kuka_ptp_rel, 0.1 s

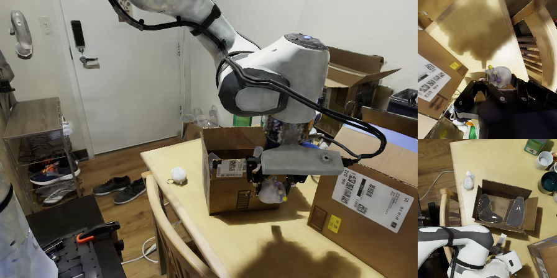R joints 8 11 -29 -128 20 139 -91, 530 -169 201, 9 11 -99, -82 57 -2, 58. Camera 130 -469 594, 51 71 -48, 82 -57 3

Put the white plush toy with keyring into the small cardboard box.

PTP_REL {A1 1.17, A2 -1.11, A3 0.90, A4 1.45, A5 -3.26, A6 -2.48, A7 6.58}
GRIP(18.6)
